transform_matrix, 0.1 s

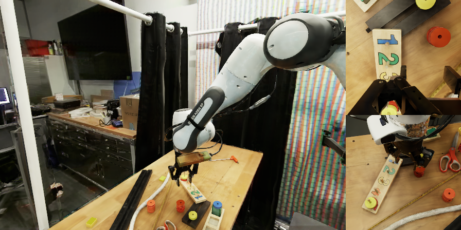R 595 -16 106, -1 -1 -100, 41 91 -1, 52. Camera 138 476 597, 70 -67 -24, -69 -72 -3
matrix: -0.914 0.405 -0.013 0.595 0.405 0.914 -0.007 -0.016 0.009 -0.012 -1.000 0.106; gripper: 0.052

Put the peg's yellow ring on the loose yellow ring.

matrix: -0.917 0.397 -0.031 0.624 0.395 0.918 0.040 -0.038 0.045 0.024 -0.999 0.098; gripper: 0.053
